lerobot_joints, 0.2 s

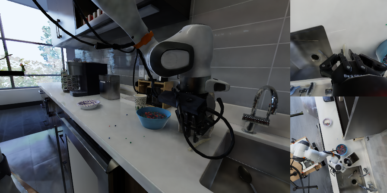R joints -17 12 -30 -127 15 145 -31, 402 -420 205, 13 -7 -99, 46 89 0, 28. Camera -8 -443 433, 86 45 -23, 47 -88 3
{"j1.pos": -16.7, "j2.pos": 12.2, "j3.pos": -30.3, "j4.pos": -126.7, "j5.pos": 15.2, "j6.pos": 144.7, "j7.pos": -30.9, "grip.pos": 32}

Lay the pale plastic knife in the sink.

{"j1.pos": -17.7, "j2.pos": 16.0, "j3.pos": -28.8, "j4.pos": -126.2, "j5.pos": 18.6, "j6.pos": 147.2, "j7.pos": -33.1, "grip.pos": 32}
